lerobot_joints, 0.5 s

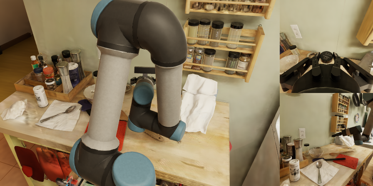R joints -193 -65 144 -237 -65 -10, 538 116 180, 91 21 -35, 23 -97 -1, 47. Camera -343 -120 739, 78 24 -58, 29 -96 0
{"j1.pos": -193.3, "j2.pos": -65.1, "j3.pos": 144.4, "j4.pos": -236.8, "j5.pos": -65.3, "j6.pos": -9.5, "grip.pos": 56}

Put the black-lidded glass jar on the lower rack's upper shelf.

{"j1.pos": -204.4, "j2.pos": -94.4, "j3.pos": 145.8, "j4.pos": -208.0, "j5.pos": -60.9, "j6.pos": -11.9, "grip.pos": 8}
